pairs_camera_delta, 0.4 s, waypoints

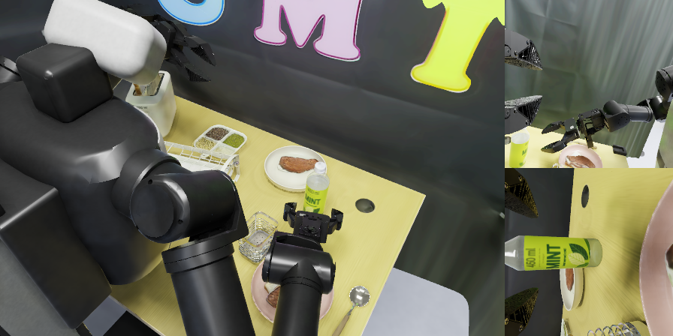R 168 104 1040, 21 -26 94, -97 -15 17, 92. L -99 -223 877, 73 61 -30, -35 71 61, 36. Camera 924, 0 -72 -69

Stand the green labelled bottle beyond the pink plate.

R: position x=+19 y=-39 z=+66 rotation rx=+0.0 ry=+0.0 rz=+0.8 grip=+1 | L: grip=+1
